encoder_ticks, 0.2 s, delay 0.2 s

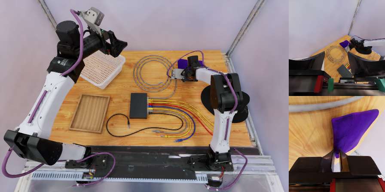R joints 8 127 85 -16 6 -82, 530 -287 8, 54 -3 -84, 84 -3 54, 13. L joints -13 80 87 -11 29 -1, 404 131 420, 74 -67 -7, -66 -75 6, 84. Camera -113 8 855, 50 2 -86, 2 -100 -1
2135,3493,3021,1870,2114,1117,13,1905,2959,3039,1921,2382,2037,84

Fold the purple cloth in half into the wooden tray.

2136,3465,3066,1807,2117,1115,9,1905,2959,3039,1921,2382,2037,84
